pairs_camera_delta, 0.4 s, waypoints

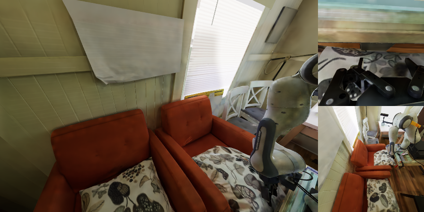R 611 510 541, 16 99 0, -87 15 -47, 87. Camera 548, 3 -86 -52

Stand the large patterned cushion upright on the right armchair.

position x=-18 y=-22 z=+24 rotation rx=+3.8 ry=+0.0 rz=+0.9 grip=+1
